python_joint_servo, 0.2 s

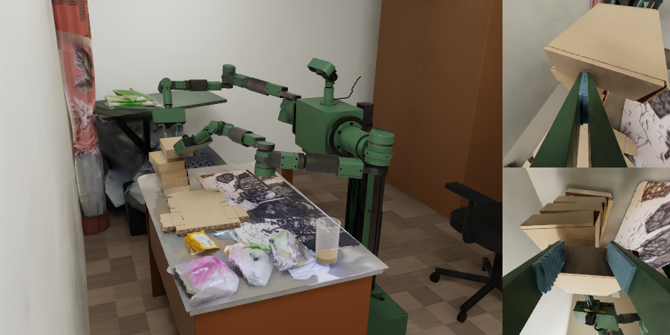R joints 14 36 -12 -56 125 89 91, 557 -518 219, 6 47 -88, -100 0 -7, 51. L joints -5 111 5 -57 -80 35 -22, 556 -299 216, 34 -74 -59, -91 -41 -1, 0. Camera 944 1676 876, -32 -88 -34, -94 34 0
right.servo_j([0.241, 0.633, -0.215, -0.979, 2.183, 1.554, 1.596])
right.gripper.move(0.051)
left.servo_j([-0.095, 1.943, 0.080, -0.998, -1.394, 0.615, -0.381])
left.gripper.move(0.000)

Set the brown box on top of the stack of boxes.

right.servo_j([0.223, 0.667, -0.201, -0.909, 2.190, 1.573, 1.547])
right.gripper.move(0.050)
left.servo_j([-0.089, 1.970, 0.074, -0.933, -1.428, 0.607, -0.337])
